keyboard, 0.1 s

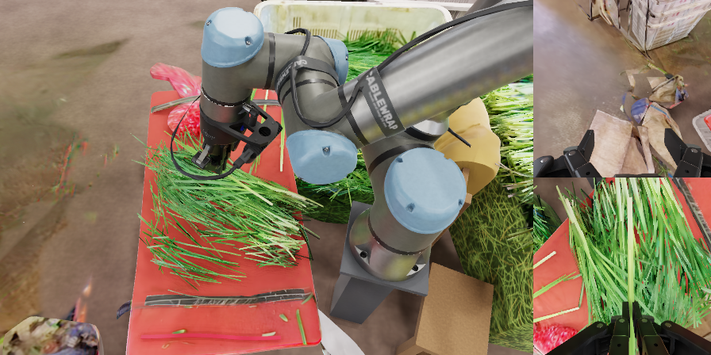R -89 594 427, -15 99 3, -57 -6 -82, 7. L -322 266 -338, -47 87 14, 29 1 96, 87. Camera 1120, 0 83 56, 100 -1 0

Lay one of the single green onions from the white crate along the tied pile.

R> a7 f12 s14 q1 x1
